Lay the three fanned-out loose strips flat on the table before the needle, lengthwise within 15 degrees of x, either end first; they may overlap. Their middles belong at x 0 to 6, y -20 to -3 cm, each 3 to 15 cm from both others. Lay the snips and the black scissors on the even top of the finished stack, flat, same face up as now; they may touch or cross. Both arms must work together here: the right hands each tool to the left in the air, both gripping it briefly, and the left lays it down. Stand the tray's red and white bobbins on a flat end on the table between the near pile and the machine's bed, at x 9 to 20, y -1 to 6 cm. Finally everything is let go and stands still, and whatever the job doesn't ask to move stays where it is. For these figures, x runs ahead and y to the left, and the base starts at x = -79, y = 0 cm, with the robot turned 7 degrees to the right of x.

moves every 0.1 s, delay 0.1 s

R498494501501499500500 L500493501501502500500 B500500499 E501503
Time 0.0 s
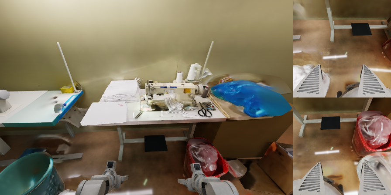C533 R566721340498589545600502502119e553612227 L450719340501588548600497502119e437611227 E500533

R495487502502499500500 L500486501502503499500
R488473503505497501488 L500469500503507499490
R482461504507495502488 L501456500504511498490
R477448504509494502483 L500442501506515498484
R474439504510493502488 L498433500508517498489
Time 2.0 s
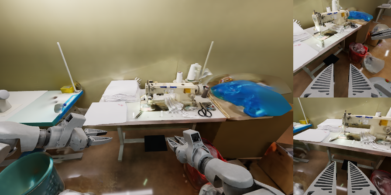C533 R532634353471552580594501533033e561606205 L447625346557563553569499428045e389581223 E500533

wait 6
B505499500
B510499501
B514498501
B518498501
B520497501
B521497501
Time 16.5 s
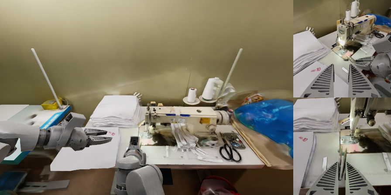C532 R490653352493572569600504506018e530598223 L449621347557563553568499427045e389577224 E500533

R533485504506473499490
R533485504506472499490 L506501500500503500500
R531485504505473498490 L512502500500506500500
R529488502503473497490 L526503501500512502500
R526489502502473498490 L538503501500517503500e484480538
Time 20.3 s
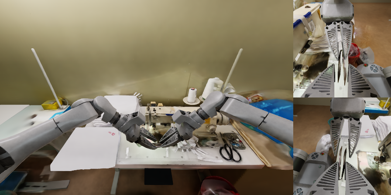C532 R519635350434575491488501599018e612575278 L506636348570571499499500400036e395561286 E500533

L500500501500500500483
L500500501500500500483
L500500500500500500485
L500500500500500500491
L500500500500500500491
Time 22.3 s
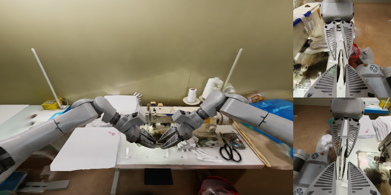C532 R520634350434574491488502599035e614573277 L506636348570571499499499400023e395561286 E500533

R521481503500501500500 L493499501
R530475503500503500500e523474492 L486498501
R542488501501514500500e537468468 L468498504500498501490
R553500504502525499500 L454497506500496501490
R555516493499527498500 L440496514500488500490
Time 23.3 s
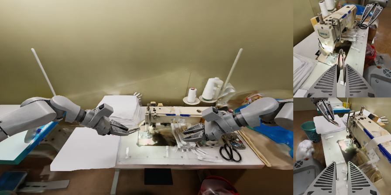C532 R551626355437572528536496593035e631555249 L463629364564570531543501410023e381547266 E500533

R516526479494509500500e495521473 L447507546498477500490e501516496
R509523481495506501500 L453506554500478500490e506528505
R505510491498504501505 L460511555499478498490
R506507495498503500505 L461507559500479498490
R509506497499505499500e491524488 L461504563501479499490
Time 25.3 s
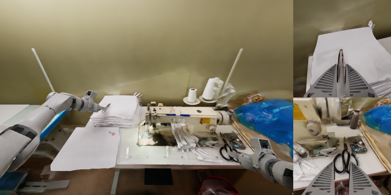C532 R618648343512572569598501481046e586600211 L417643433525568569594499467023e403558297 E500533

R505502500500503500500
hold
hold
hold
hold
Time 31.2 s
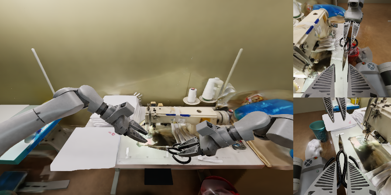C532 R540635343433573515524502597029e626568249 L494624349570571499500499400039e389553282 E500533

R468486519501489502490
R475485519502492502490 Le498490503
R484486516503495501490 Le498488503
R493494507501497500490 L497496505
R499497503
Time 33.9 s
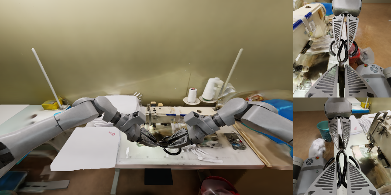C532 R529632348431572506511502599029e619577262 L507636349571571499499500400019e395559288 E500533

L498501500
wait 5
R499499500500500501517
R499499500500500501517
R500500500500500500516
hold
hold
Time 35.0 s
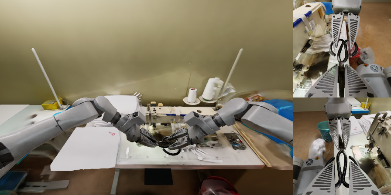C532 R529632348430571506511501599045e619576262 L506636349570571499499500400019e395559288 E500533

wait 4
R504494500
R508489499
R517479499
R525474496
R540487496500502500500
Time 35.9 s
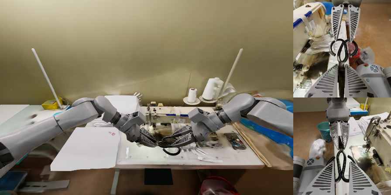C532 R536623348430571507511501599045e622572259 L506636349570571499499500400019e395558288 E500533

R551502496500503500500
R561524498499509500495 L494500500500499500490
R564535503499513501495 L487499500
R565545502498515501494 L470499500500498501490
R564543504499516502500e493520471 L457497500500497500490
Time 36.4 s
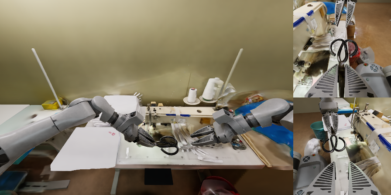C532 R565631351431570520528500596038e627566247 L501635349570571500501499400019e391556284 E500533

R561541504499516502494e488528477 L441498500500496500490
R555540502499515504500 L431499498500496501490
R538533506500511502500 L426500500500495501490
R523528508500508501500 L426500502500495501490
R506524512501504501500 L430501511500492501490
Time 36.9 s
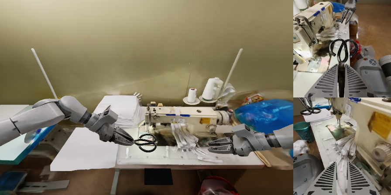C532 R589650353435569534548502587032e623575240 L468633350570571505508499400019e382545272 E500533

R496522514 L436500519500490501490
R492512514 L444499532500486501490
R493506512 L450498543500484501490
R496503507 L457498554500481500490e503513505
R499500505 L462497562500479500490e505518510
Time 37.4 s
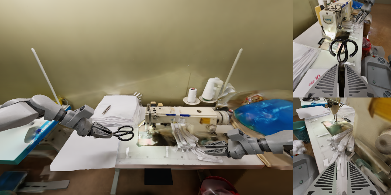C532 R587657357435568535549502587032e620580243 L441630368566571524533501406019e381542269 E500533

R500499503e504495499 L470506559499479499490
Re504494498 L475502563500479499490
R502498503 L484500568501480499490
R501499502 L492503569501482499490
L504504569501484499490
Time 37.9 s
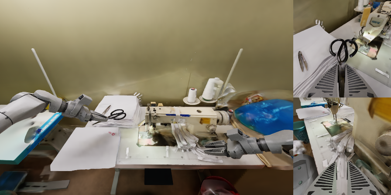C532 R587657357435568535549502587032e621579244 L430633398554570546565499424019e387549280 E500533

L511504570502485498490
L514505560502488498490
L513508549501491499490
L511514535501494499490
L509516527501497500490e529503525
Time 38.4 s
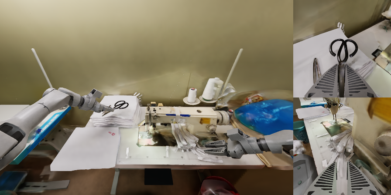C532 R587657357436568536549501587032e621579244 L435638425546568557579498439019e401554297 E500533

L506515516
L508509510
L504504505
L502501502
hold
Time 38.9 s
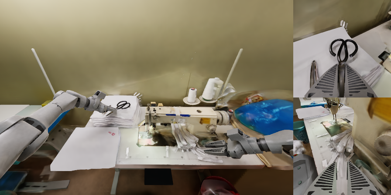C532 R587657357436568536549501587032e620579244 L436643429545568558580498440019e408554303 E500533

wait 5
R496502502500501501500 L499502501500500500507
R491504505 L499504501
R487505506501501502500 L500505500
R487505508 L501506499
R490506505 L500506499
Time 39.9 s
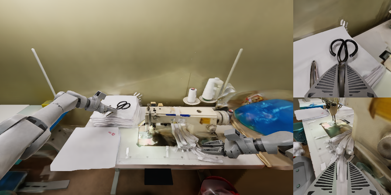C532 R583659360435566537550502586032e619581244 L436645429545568558580499440019e409554304 E500533

R495505504 L500506500
R500506500 L500503500
R503506498
R505506497499500498495 L501500500500501500515
R506506495498500498495 L500500500500501500515
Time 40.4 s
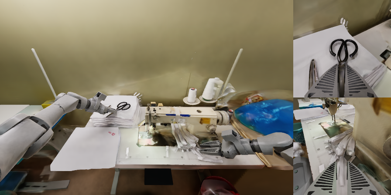C532 R582661360435566537551501586029e618582245 L436646429545568558579499439024e410554305 E500533

R507506495498500498494 L500500500500500500510
R507507494498500498494 Le498502497
R504506494499500498494 L499502498
R502505495499500499494 L500502498
R501503497499500500494
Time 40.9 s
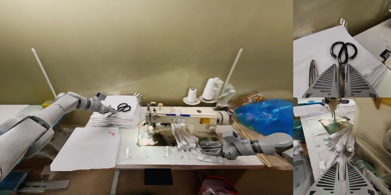C532 R584662359437568536551501586017e618582245 L436646429545568558579499439032e411554305 E500533

R501501499499500500494
R502501499499500500495
R501502498499499500495
R500501499500500500495
R499501499500500500495
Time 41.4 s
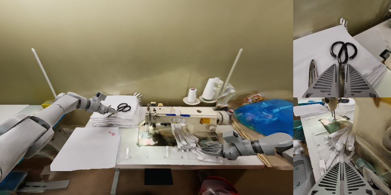C532 R585663359436568536551502586006e618582245 L436646429545568558579499439032e411554305 E500533

R500501499500500500495
R500501499500500500495
R500500499500500500507
hold
hold
hold
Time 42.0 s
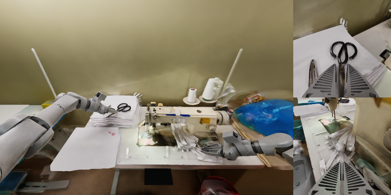C532 R584663359436568536551501586006e619581244 L436646429545568558579499439032e410554304 E500533

R503497498 L498494498
R505492496 L496487495
R510491491 L492479490
R513493486 L490475486
R502490482500501501500 L491480474500501500500
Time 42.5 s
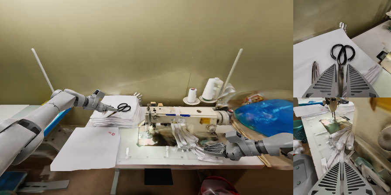C532 R588660356437568537551501586006e621579241 L435638426545568558579499439032e402555297 E500533

R489486481500502501500 L493487464499503501500
R472496482499507500500 L495497452498504502500
R459504484498511500500 L498500446499504501500
R452508481497512500500 L498505441498505501500
R452505484498512500500e489510470 L498507440497505502500
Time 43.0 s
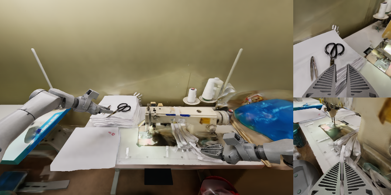C532 R574655351443568547563500577006e622575228 L434631404549568554574499433032e388556278 E500533

R453502487499512501500e485517475 L498505442498505502500
R454499492499513501500 L500506440498505502500e483491455
R458499495499512501500 L500506441498505502500e486490457
R461498497500510501500 L504511440497506501500
R465496501501509501500 L503511447497505501500
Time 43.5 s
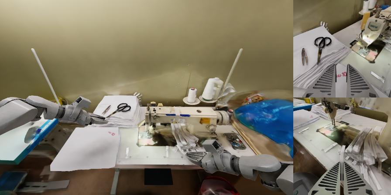C532 R553657347454568557578501562006e615583219 L433628378552569550569501427032e380551257 E500533

R468495502501509501500 L503511453497504501500
R471495504501508501500 L504510457497504501500e498505470
R471495504501508501500 L504510459497504500500e499513471
R473496505500508500500e468525502 L504509469497502499500
R473495505500508501500 L503509478
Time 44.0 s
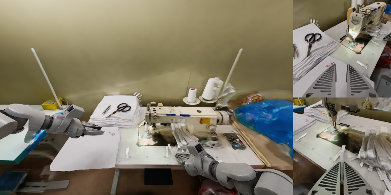C532 R538657346463569562587502550006e603593218 L433629361554571545564500423032e378549244 E500533

R475495508501508501500 L502505489
R475496507501507500500 L502503495
R475496507501507500500 Le501508499
R475496506501508501500 Le502509499
R475497506501508501500
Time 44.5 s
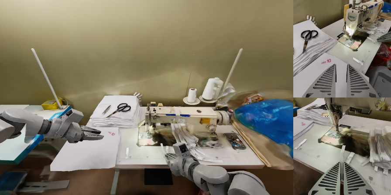C532 R526657348472568567593501538006e585603219 L434630358554572545564500423032e378551241 E500533

R474498506501508501500
R474498506500508500500
R473500505500508500500
R479504504500505501500
R487508504
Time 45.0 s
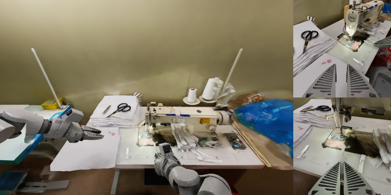C532 R513658348480568570597502526006e569607219 L434630358554571545564499423032e378552241 E500533

R495508504
R498507503
R499503502 Le501506500
Le501506500
R499499501
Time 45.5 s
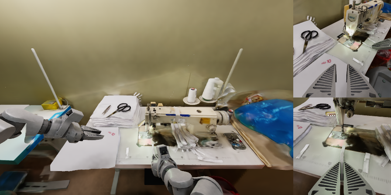C532 R512662349481568570597502525006e568607220 L434630358554571545564499423032e378553240 E500533

R498499501
R498499501
hold
hold
hold
hold
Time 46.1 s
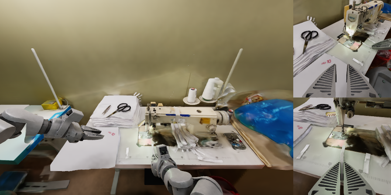C532 R512661349480568570597502525006e568607220 L434630358554571545564499423032e378553240 E500533

R500500500501500500518
R500500500501500500518
R501501499500500500510
hold
hold
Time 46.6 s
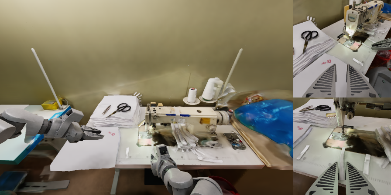C532 R512661350480567571597502525022e568607219 L434630358554571545564500423032e378553240 E500533

hold
hold
hold
R501493498
R501487496
R508480493 L506501498500502500500
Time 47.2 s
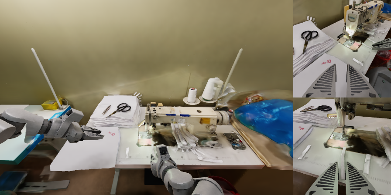C532 R511659348480567571597502526022e569606218 L434630358554571545564499423032e378553241 E500533

R512474491 L512503497500504499500
R532481494499500499500 L527503494501509499500
R550490498 L538504492501513499500
R561496499499498499500 L552504490502517499500
R567498498498497499500 L559503490503520499500e505511528
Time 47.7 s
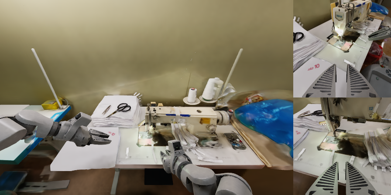C532 R531650348479568571597502526022e577603215 L450636352563571532549496413032e379555248 E500533

R570499498498497498500 L563501490503521499500e508517532
R569499498499497499500 L566498493504520498500
R569500498499498499500 L566496495504520497500
R569502497498498499500 L567497494504520497500
R569502498497498499500 L567498498504517497500
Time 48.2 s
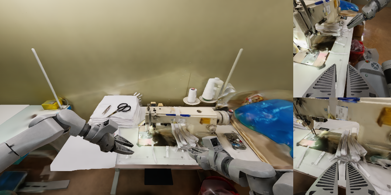C532 R568647349478569569596502530022e599593211 L483642343571570507513497401032e386564265 E500533

R570502499498498499500 L568498499503515497500
R571500500498498499500 L569499500502511498500e530515542
R572501500 L570499502502509498500e533511541
R571501505499498499500 L568500507502505499500
R571501509499497499500 L570499509502503499500
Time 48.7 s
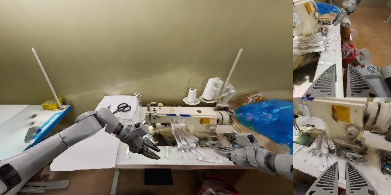C532 R603647349475571566594502533022e613581212 L517646341573568494493498400032e403573284 E500533

R568500516499496499500 L572500506
R564499523500496499500 L572501507
R556497530501495499500e514495543 L572501506
R550497532501495499500e511496548 L572501506
R545493534502496499500 L569502505
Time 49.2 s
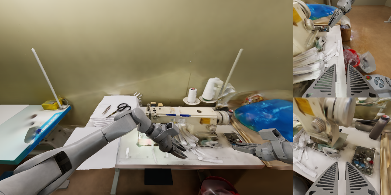C532 R632650358469572562591504542022e621576228 L553649343573568493492499400032e427579297 E500533

R543491534503496498500 L566503505
R537492533503496499500 L554507503
R532491533503497499500 L544509501
R524494534504499499500 L533514500
R515500533504500500500 L527517500
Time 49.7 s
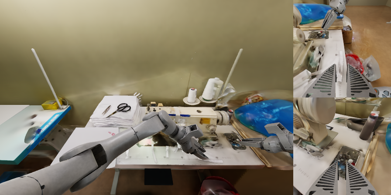C532 R648654369466573559588502548022e622576250 L577654344573568493492499400032e449578303 E500533

R506502525 L519514500
R501499521503501501500 L512508500
R499500510 L506503501
R499498505 L502501501
R499499502
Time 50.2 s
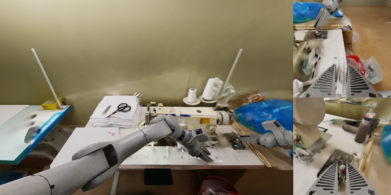C532 R650656375466571561588502547022e618578262 L583659343573568493492499400032e456577303 E500533

R499499502
hold
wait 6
L505502499500500499496
L509505499500500498500
L514506497499501497500
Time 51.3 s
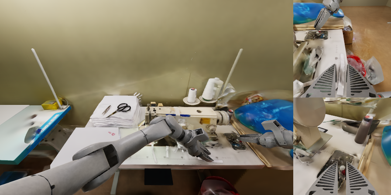C532 R649655375465571561588502548022e618578262 L584660344574567494492500400029e458577303 E500533

L516506496499501497500
L511503497
L506501498
L501502499500501501500
L499502499
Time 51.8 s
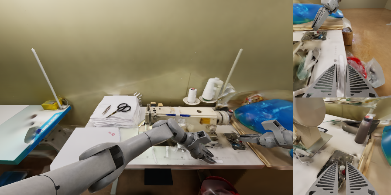C532 R649655375466571561588502548022e618578262 L587663343575566493491499400029e462577302 E500533

L496502500500500502495
L493504500500500502495
L492505501500500502495
L492505500500500502500
L495503500500500502494
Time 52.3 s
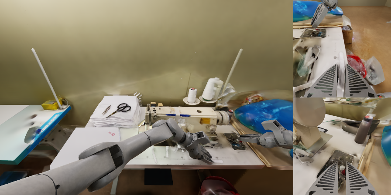C532 R649655375466571561588502548022e618578262 L585664344573568493490500400022e461576303 E500533

L497502500499500502494
L498502500499500501494
L498502501500499501494
L498502501500499501495
L498502500500500501495
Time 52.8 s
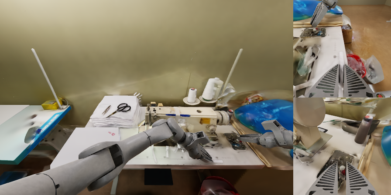C532 R649655375466571561588502548022e618578262 L585664343573568493490500400011e461576303 E500533

L499502500500500500495
L499502501500500500495
L499502501500500500495
L499502501500499501495
L498502501500499501507
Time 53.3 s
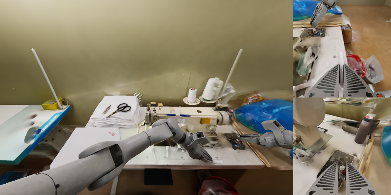C532 R649655376466571561588502548022e618578262 L585664343573568492490500401010e461576303 E500533

L498502500
L499502500
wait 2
L499502500
L499502500
L499502500
R499505503500499500496 L497496500499500500500
R498509506 L495490501499500499500
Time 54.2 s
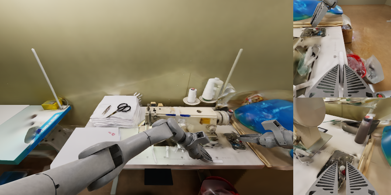C532 R650657376466572561588501548021e617578263 L584664343572569492490499401010e459577302 E500533

R498506507 L492483501500497499500
R498504505 L490478500500495498500
R498505502 L480487498499490499500
R498505500 L472496499499485499500
R499505499e499501501 L464501496498482500500
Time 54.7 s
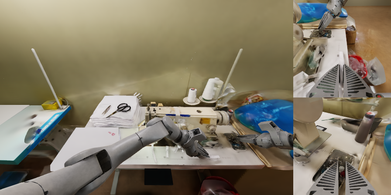C532 R649660378466571561588501548018e614579268 L576658345574567504504501400010e448584296 E500533

R499505499 L460501495498480500500
R504499501 L458502494498479500500
R502499501 L457503493498479499500
R501500500500501500495 L457503493499478499500
R501500500500501500495 L457503493499478500500
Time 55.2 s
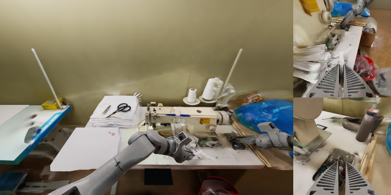C532 R648661378465571561587501549016e614579269 L555657346567567532542501409010e435599275 E500533

R502501498499501500495 L459502493498479500500
R502500498500501500495 L460501495498479499500
R501500499500500500495 L461500497499478499500
R501502498499500500495e500500501 L461501498499478499500
L461501501498478498500
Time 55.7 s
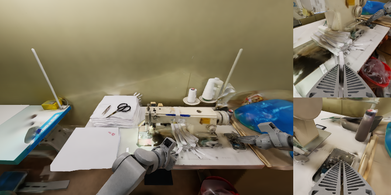C532 R649661377466572561588501548000e615579268 L533658346549567555574501433010e436607249 E500533

L460501502498478498500
L461500504499478499500
L461500506499478499500
L461498509500478498500
L460498510500478498500
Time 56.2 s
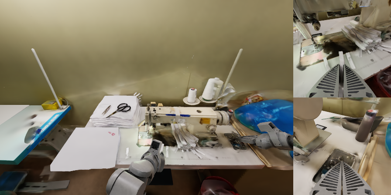C532 R649661378466572561588501548000e615579268 L513659349524568569595500467010e448608229 E500533

L460499509500478498500
L460500509500477499500
L464501508500480499500
L468501508500483498500
L477505505500489499500
